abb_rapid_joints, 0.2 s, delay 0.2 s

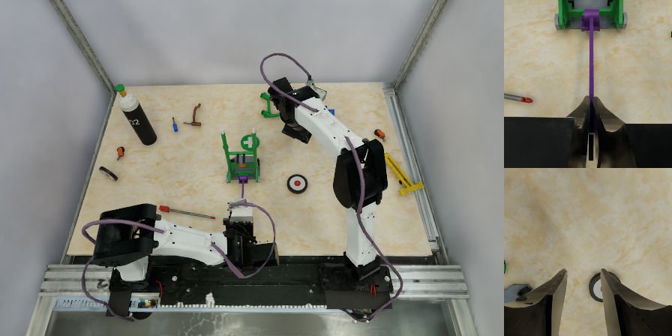R joints 28 116 106 -65 31 54, 415 -169 133, 41 -35 -84, -55 -83 8, 36. L joints -86 100 51 -30 -71 -78, 172 20 71, 94 0 -34, 0 -100 -1, 5. Camera -158 -46 946, 49 4 -87, 1 -100 -4
T_ROB_R: MoveAbsJ [27.8,116.3,105.7,-64.5,31.0,54.2], vmax, fine, tool0;
T_ROB_R: g_MoveTo 36.4;
T_ROB_L: MoveAbsJ [-86.0,100.1,51.1,-30.4,-70.6,-78.1], vmax, fine, tool0;
T_ROB_L: g_MoveTo 4.9;

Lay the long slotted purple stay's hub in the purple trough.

T_ROB_R: g_MoveTo 36.6;
T_ROB_L: MoveAbsJ [-85.8,101.3,50.4,-28.5,-70.5,-78.4], vmax, fine, tool0;
T_ROB_L: g_MoveTo 0.0;
